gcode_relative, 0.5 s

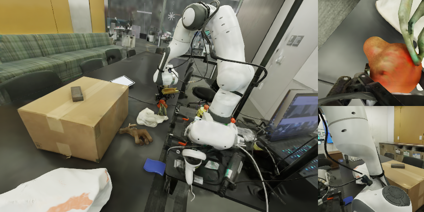R 369 -303 97, -3 1 -100, 72 69 -2, 71. Camera 205 647 678, 16 -83 -53, -95 -28 16

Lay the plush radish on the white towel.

G91 G1 X-0.2 Y0.8 Z-25.5 A-0.1 B-0.1 C0.0 S31.4
